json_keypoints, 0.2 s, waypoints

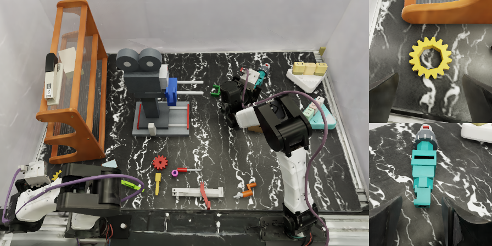R 513 -218 44, 81 -55 -19, -56 -83 0, 55. L 116 453 54, 85 15 -51, 17 -99 0, 87. Camera -172 -4 921, 52 4 -85, 2 -100 -4
{"right": {"points": [416.0, -151.2, 67.2, 534.3, -186.8, 43.9, 492.1, -248.6, 44.2]}, "left": {"points": [13.6, 435.7, 114.8, 124.6, 400.5, 53.9, 106.6, 506.2, 54.4]}}

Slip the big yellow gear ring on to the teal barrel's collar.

{"right": {"points": [436.8, -161.3, 63.3, 555.6, -196.2, 40.7, 513.2, -258.7, 40.4]}, "left": {"points": [13.6, 435.7, 114.8, 124.6, 400.2, 53.9, 106.5, 506.5, 54.4]}}
